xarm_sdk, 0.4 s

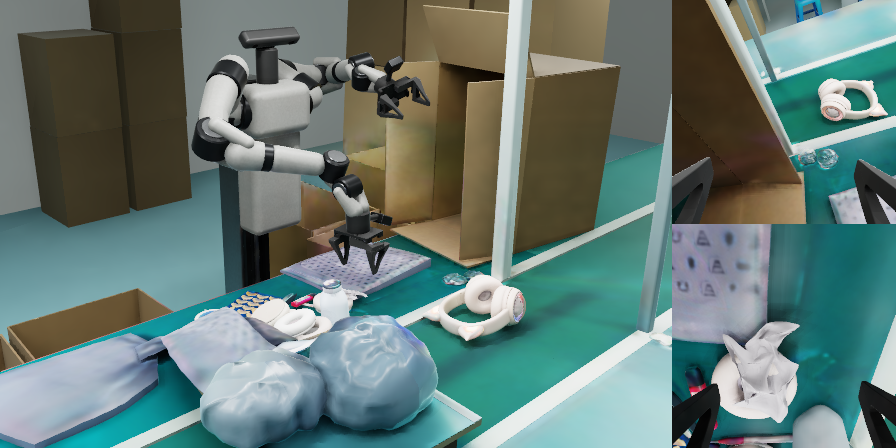R 426 -67 104, 1 5 -100, 99 14 2, 89. L 280 261 415, 93 -3 -37, -14 -95 -28, 89. Camera 1647 -1211 818, -71 62 -34, 66 75 0
right.set_servo_cartesian([426.1, -66.5, 104.4, 179.1, -2.5, 98.4])
right.set_gripper_position(839)
left.set_servo_cartesian([280.1, 260.9, 414.9, -142.6, -62.6, -42.5])
left.set_gripper_position(845)

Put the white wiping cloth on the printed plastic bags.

right.set_servo_cartesian([412.7, -76.5, 103.0, 179.2, -0.9, 98.8])
right.set_gripper_position(847)
